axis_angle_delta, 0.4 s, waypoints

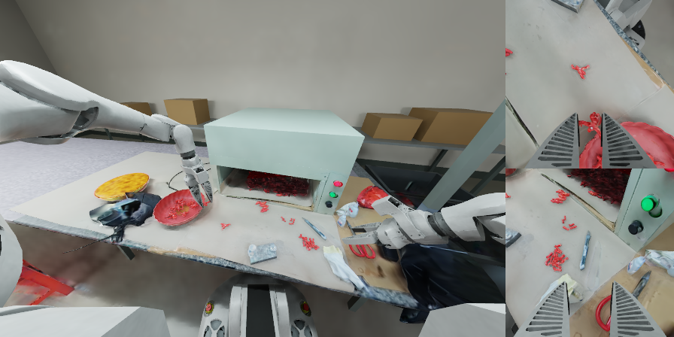R 225 -359 98, 46 33 -82, 58 -82 0, 72. L 397 249 108, -7 -15 -99, -66 75 -7, 38. Base. Camera -119 25 594, 87 0 -50, 0 -100 0

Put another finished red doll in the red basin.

right position: 0.0 0.0 0.0; gripper: 7.2
left position: 2.9 7.6 -0.4; rotation: -0.13 0.12 0.98 36.6; gripper: 3.2
base: 0.0 0.0 0.0
